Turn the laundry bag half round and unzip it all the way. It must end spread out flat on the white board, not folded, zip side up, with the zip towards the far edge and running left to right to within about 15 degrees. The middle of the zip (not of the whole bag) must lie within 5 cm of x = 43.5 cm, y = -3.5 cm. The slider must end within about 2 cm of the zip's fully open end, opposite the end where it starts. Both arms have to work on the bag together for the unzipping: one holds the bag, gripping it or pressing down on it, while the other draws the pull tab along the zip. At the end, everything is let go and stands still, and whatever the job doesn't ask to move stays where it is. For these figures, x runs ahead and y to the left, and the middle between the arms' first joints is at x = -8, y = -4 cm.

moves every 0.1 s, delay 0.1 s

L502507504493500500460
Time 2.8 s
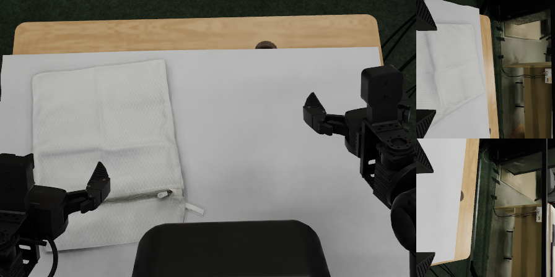C565 R558727375486559580599500517108e580719254 L444731344512559580599498486108e424716220

L503513509485500501460
L504513521482499502460
L499521525477497504460e438487593
L500532525470494504473e430472596
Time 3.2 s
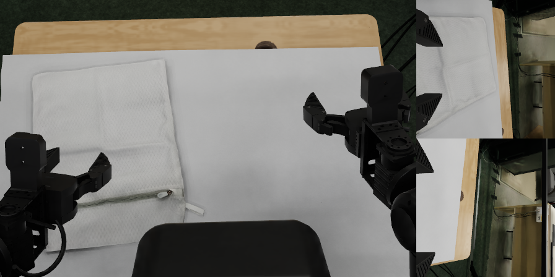C565 R558727375486559580599500517108e580719254 L448737347512572568599496486062e419719239

L498538527464491504483e432462603
L491545525460486506493e443456602
L484551522458482508500e451447597
L481544515466483509500e466452574
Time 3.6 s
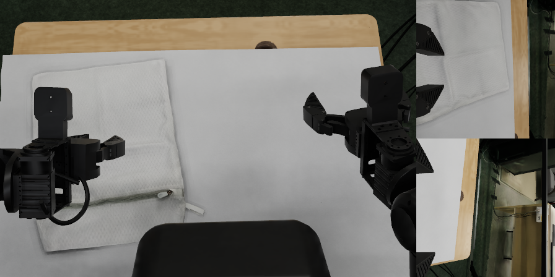C565 R558727375486559580599500517108e580719254 L454747357508591541600492498045e405711263

L484530511479487508500e483465547
L495512506493495504500
L500503501
hold
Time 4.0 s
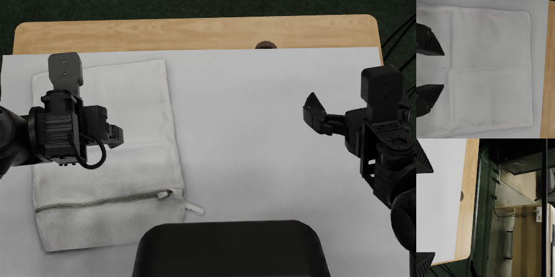C565 R558727375486559580599500517108e580719254 L450754359498597525600500510045e399700281

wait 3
L499513510493500499500
L497526520486500498500
L497535520484500498500e520483544
L497539514483499499500e523480544
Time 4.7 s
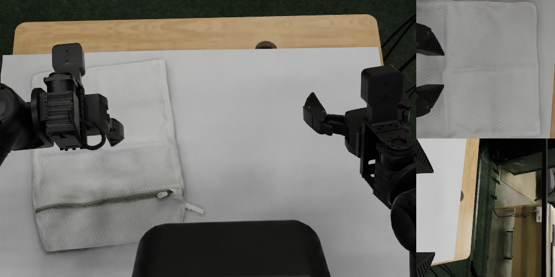C565 R558727375486559580599500517108e580719254 L449764365501600509600498510045e404698289

L496528506490499501500
L499515502
L499508500
L502506499e496492504
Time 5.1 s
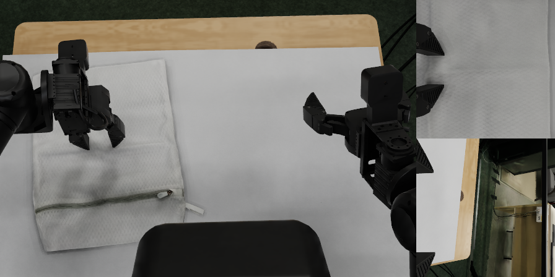C565 R558727375486559580599500517108e580719254 L448772367500600501599500511045e408694297

L502503499e496492504
L498500500
hold
hold
